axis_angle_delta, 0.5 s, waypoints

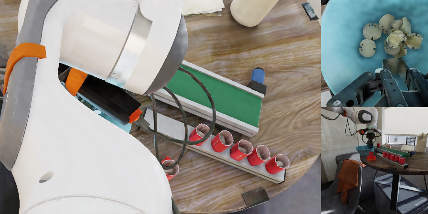R 621 -136 26, -12 14 -98, 62 79 3, 23. Camera 298 0 711, 40 -34 -85, -14 -94 31

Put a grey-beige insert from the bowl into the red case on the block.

position: -1.9 -2.2 5.6; rotation: -0.23 -0.03 -0.97 13.0; gripper: 0.0
